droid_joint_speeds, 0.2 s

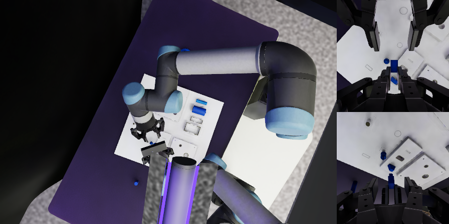R joints -161 -67 99 -107 -61 60, 432 163 128, -37 39 -84, -72 -69 -1, 42. L joints -201 -97 145 -157 -99 24, 395 203 112, 25 -26 -93, -73 -69 0, 11. Camera 373 134 1343, 3 -7 -100, -91 -42 0

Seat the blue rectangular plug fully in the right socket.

[0.00, 0.00, -0.01, 0.00, 0.00, 0.00, 0.50, 0.00, 0.00, 0.00, 0.00, 0.00, 0.00, 1.00]
